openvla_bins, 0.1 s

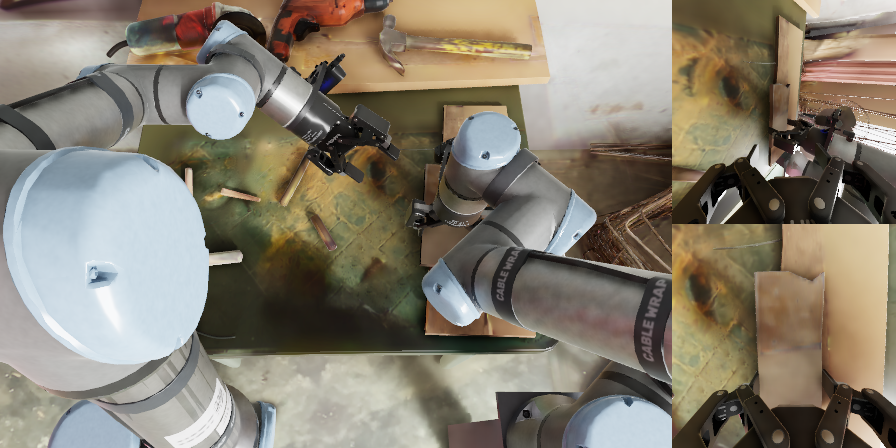R 198 18 882, 4 40 92, 99 10 -8, 88. L 72 -92 804, 77 51 38, 58 -32 -75, 88. Camera 839, -4 -40 -92

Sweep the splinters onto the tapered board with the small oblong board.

128 128 128 128 128 128 242 128 128 128 128 128 128 242
